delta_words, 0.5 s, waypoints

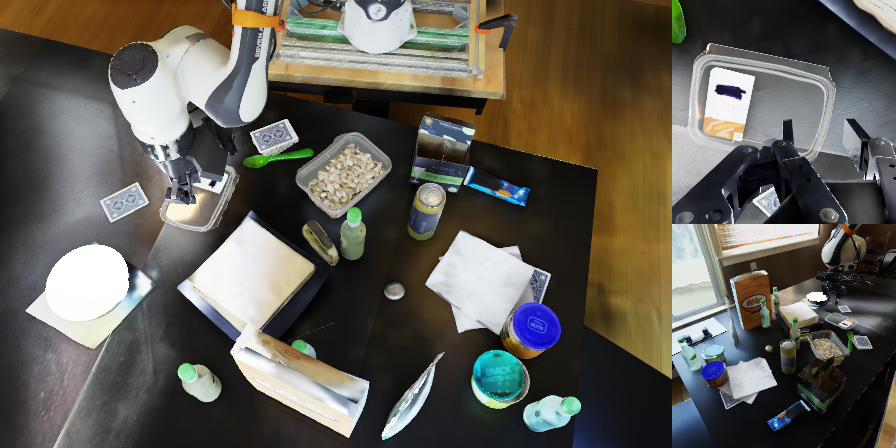R -278 877 512, -2 100 2, -9 2 -100, 42. Camera 1001, 0 89 45, 100 0 0

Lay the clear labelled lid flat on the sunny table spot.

R left 36 down 46 near 18 tipnear 1 cw 12 tipright 1 open 1
